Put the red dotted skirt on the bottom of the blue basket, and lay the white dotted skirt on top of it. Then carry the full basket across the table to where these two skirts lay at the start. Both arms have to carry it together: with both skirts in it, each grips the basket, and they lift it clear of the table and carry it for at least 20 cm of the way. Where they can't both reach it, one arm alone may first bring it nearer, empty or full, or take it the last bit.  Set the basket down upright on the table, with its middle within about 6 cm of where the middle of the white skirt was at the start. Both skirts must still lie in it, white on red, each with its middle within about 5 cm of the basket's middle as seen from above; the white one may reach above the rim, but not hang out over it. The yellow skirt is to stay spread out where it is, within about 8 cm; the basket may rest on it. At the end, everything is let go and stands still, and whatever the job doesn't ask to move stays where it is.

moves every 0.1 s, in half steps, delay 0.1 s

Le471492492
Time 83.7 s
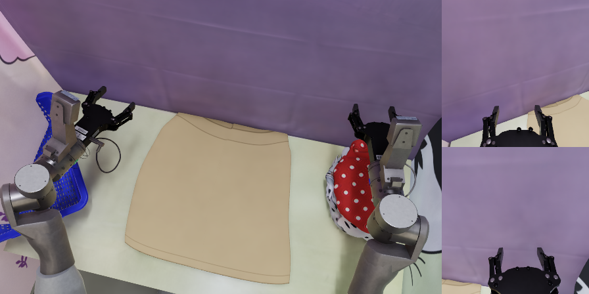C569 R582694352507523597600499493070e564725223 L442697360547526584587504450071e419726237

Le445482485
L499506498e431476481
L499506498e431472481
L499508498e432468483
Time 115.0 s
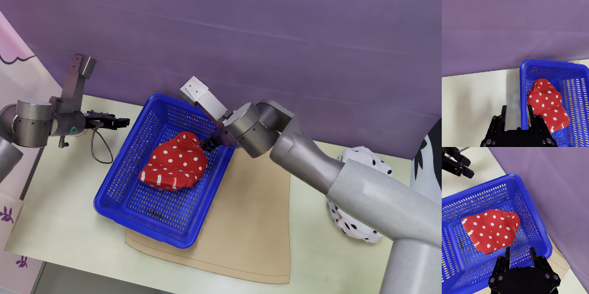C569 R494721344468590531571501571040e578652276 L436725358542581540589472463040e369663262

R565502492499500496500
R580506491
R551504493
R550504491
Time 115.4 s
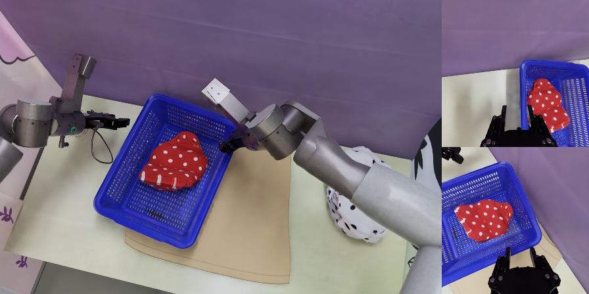C569 R506722343470591530571500571040e586648271 L436725358542581540589472463040e369663262

R560504490499502498500e535474474
R577506490e541470467
R554502495
R553502493499502498500
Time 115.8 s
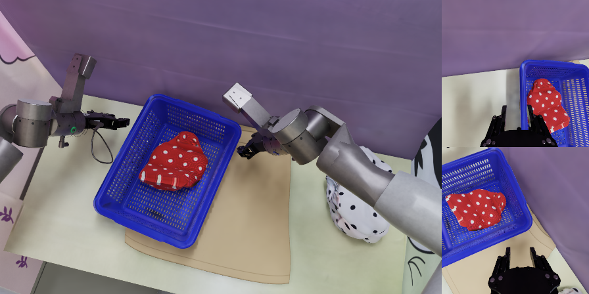C569 R517723341471591530571500570040e593645266 L436725358542581540589472463040e369663262

R560504490
R577506490497502499500
R551504493
R549504494
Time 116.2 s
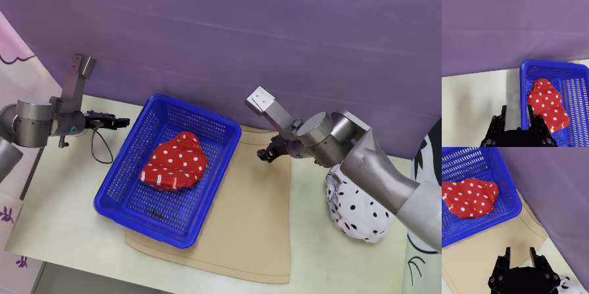C569 R528723339472592529572500570040e598643262 L436725358542581540589472463040e369663262

R560506488499502498500e525482471
R579506487e529480463
R551502493
R551502493
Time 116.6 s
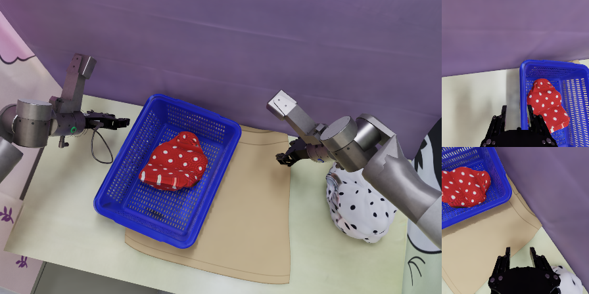C569 R540724337473592528572500569040e604641255 L436725358542581540589472463040e369663262

R560504490497500499500
R577506490
R550502496
R551504493
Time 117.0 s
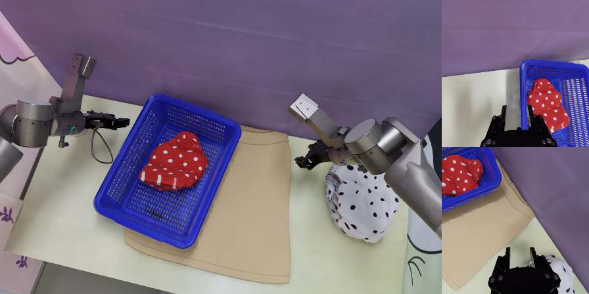C569 R550725335474593527572500569040e607640251 L436725358542581540589472463040e369663262

R562504489499502498500
R579506487
R549502494
R552504495
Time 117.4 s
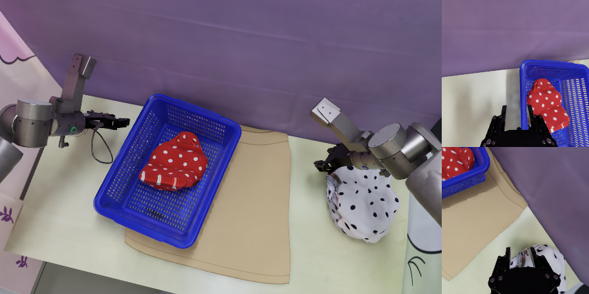C569 R563726332475593527573500568040e611640245 L436725358542581540589472463040e369663262

R561504492500502500500
R579506489497504499500
R551502493
R549502494e512510480
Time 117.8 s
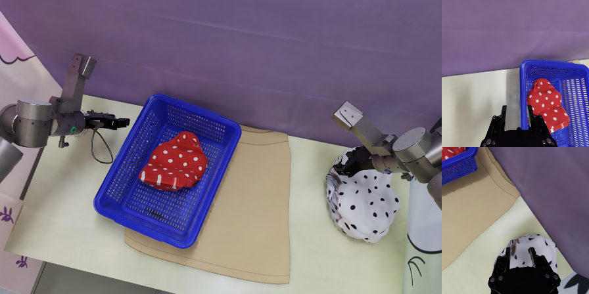C569 R575727330475593526573500568040e613640240 L436725358542581540589472463040e369663262

R548504492499502498500e513512478
R551504493
R539502496
R529502497
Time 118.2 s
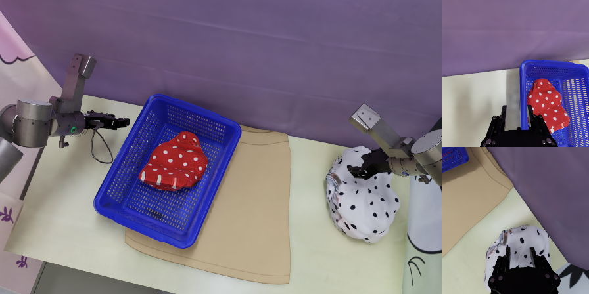C569 R582728329476594525574500568040e615641237 L436725358542581540589472463040e369663262

R523502498
R520502497
R522502496
R518502497
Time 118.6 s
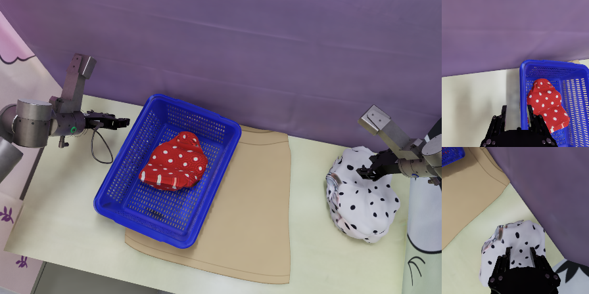C569 R587728328476594526574500567040e616641236 L436725358542581540589472463040e369663262

R516500498
R516500498
R518502497
R513502499
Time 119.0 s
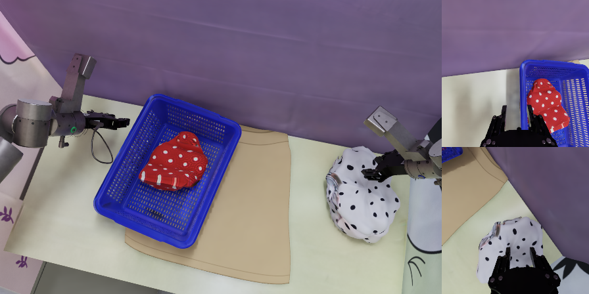C569 R590728328476594526574500567040e616641235 L436725358542581540589472463040e369663262

R506500500
hold
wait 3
R501524508499502498500
R499544515
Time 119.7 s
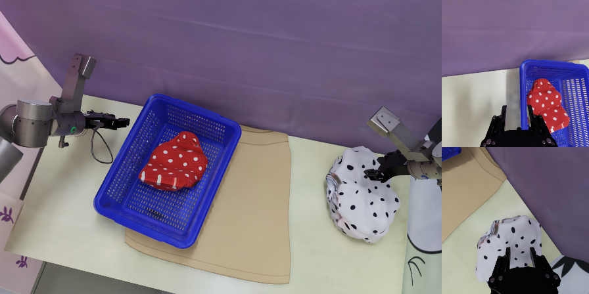C569 R591729328477594526574500567040e616642235 L436725358542581540589472463040e369663262

R495536510
R497530508498502501500
R497530510
R496534506e499524509
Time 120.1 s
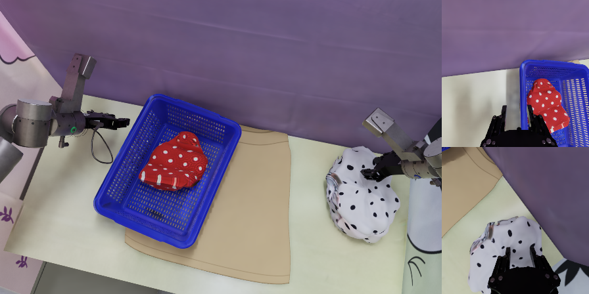C569 R592737330478594525575500566040e615644239 L436725358542581540589472463040e369663262

R496528506e500522506
R497522503
R499518503
R497514503
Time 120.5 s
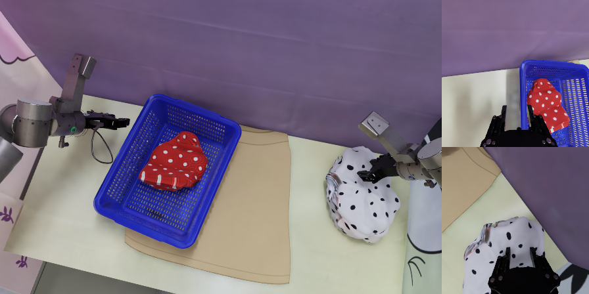C569 R591741331478594525575500566040e615647240 L436725358542581540589472463040e369663262

R497516503
R498518501
R499522498
R500520494500502500460
